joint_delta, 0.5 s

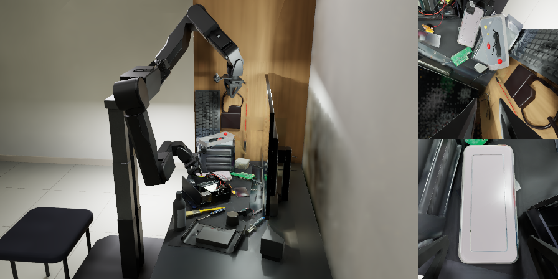R joints -12 -3 87 -89 -8 -76 58, 240 115 37, 58 14 -80, 19 -98 -3, 99. L joints -39 -162 31 101 10 -60 36, 387 212 424, -12 12 -99, -50 85 16, 29. Camera 477 -1704 884, -10 93 -34, 99 10 0

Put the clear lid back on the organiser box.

R549495439531484564437501 L500500500500500500500501
